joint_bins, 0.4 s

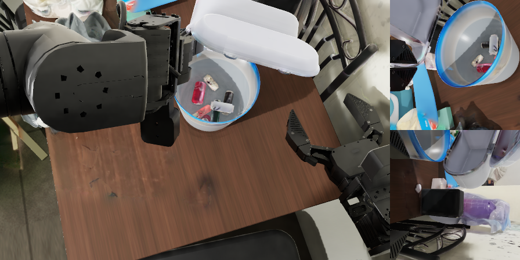R joints 49 -9 -6 -147 -10 17 3, 376 -243 141, 96 11 -27, 11 -99 0, 108. L joints 55 150 57 -118 -32 -2 -45, 492 -20 236, 61 -36 -71, 39 91 -13, 6. Camera 159 29 777, 29 -5 -95, -18 -98 0

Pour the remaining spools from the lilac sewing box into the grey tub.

128 128 128 128 128 128 128 255 140 104 104 97 45 165 144 0
